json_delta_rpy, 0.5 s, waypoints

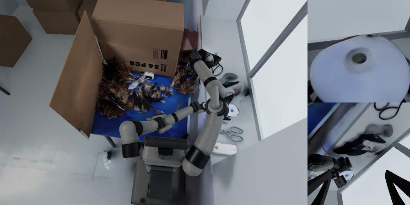R 512 -263 520, 12 -38 -92, 70 -63 35, 89. L 336 -449 289, -24 -95 -21, -97 24 -1, 89. Camera -194 48 1392, 46 2 -89, 7 -100 1

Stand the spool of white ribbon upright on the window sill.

{"right": {"position": {"x": -0.1, "y": -0.1, "z": -0.1}}, "left": {"position": {"x": 16.2, "y": 67.8, "z": 3.6}, "rotation": {"roll": -0.3, "pitch": 0.3, "yaw": 0.6}, "grip": 1.00}}
